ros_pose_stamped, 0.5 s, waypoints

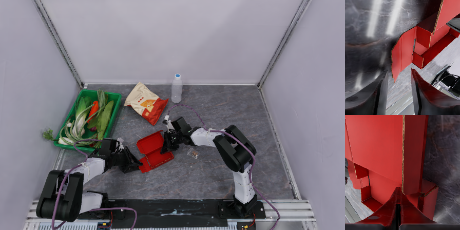R 276 49 17, 7 72 -69, 38 -66 -64, 0. L 197 163 25, 32 -60 -73, 38 -63 68, 28. Camera -160 16 981, 56 -2 -83, 0 -100 2
right_pose: {position: {x: 0.2758, y: 0.0490, z: 0.0166}, orientation: {x: -0.905, y: -0.165, z: -0.110, w: 0.376}}
right_gripper: {position: 0.0000}
left_pose: {position: {x: 0.1974, y: 0.1635, z: 0.0248}, orientation: {x: 0.899, y: 0.243, z: 0.083, w: 0.355}}
left_gripper: {position: 0.0279}

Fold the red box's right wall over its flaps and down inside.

right_pose: {position: {x: 0.2743, y: 0.0439, z: 0.0108}, orientation: {x: -0.912, y: -0.161, z: -0.103, w: 0.364}}
left_pose: {position: {x: 0.2024, y: 0.1512, z: 0.0204}, orientation: {x: 0.905, y: 0.237, z: 0.082, w: 0.343}}
left_gripper: {position: 0.0267}
